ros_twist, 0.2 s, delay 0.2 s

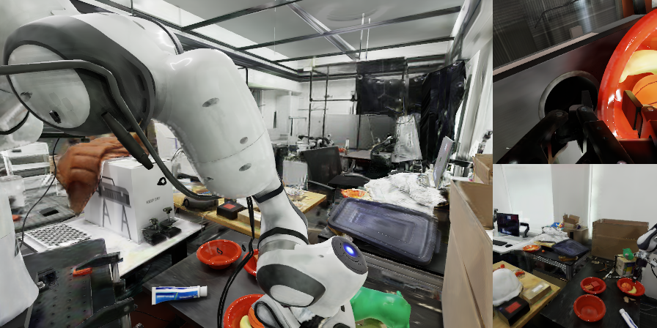R 507 -218 49, -3 44 -90, -5 89 44, 36. Camera 168 -564 577, 56 80 -20, 82 -57 0

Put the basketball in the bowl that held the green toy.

twist: {linear: {x: 0.013, y: -0.017, z: 0.099}, angular: {x: -0.26, y: -0.09, z: 0.42}}
gripper: {position: 0.039}
